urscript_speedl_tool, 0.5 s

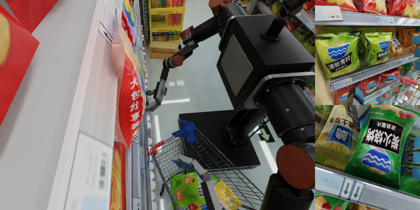R -93 961 718, -94 22 26, 30 18 94, 86, tips -100 -46 146, -130 -156 145, -100 -169 142, -70 -182 139. L 89 720 68, -92 38 -9, -23 -33 92, 144, tips -104 36 147, -157 205 127, -127 222 126, -94 234 127. Camera 583, 0 83 57, 100 0 0

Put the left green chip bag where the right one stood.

speedl(in_tool([0.002, -0.013, 0.033, 0.02, 0.17, 0.06]), a=5) # right
rq_move(104) # right
set_thumb([0.000, 0.000, 0.000]) # right
set_index([0.000, 0.000, 0.000]) # right
set_middle([0.000, 0.000, 0.000]) # right
set_ring([0.000, 0.000, 0.000]) # right
speedl(in_tool([0.000, 0.000, 0.000, 0.00, 0.00, 0.00]), a=5) # left
rq_move(1) # left
set_thumb([0.000, 0.000, 0.000]) # left
set_index([0.000, 0.000, 0.000]) # left
set_middle([0.000, 0.000, 0.000]) # left
set_ring([0.000, 0.000, 0.000]) # left
